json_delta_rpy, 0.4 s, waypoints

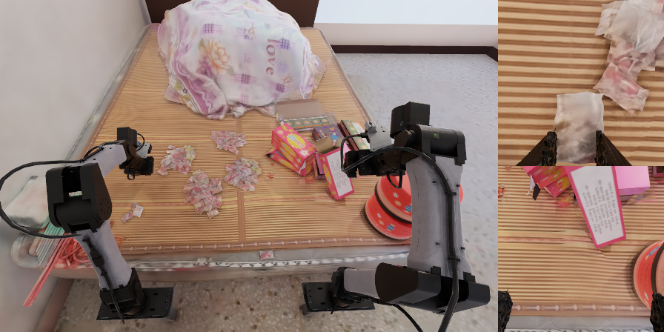R 273 -354 310, 47 -1 -88, 1 -100 2, 94. L 463 373 59, 37 2 -93, 3 -100 -1, 27. Camera -102 -9 801, 62 -4 -78, -3 -100 2

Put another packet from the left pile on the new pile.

{"right": {"position": {"x": -0.1, "y": 0.2, "z": 0.2}}, "left": {"position": {"x": -105.0, "y": 13.2, "z": 11.3}, "rotation": {"roll": -0.3, "pitch": -1.3, "yaw": 1.6}, "grip": 0.26}}
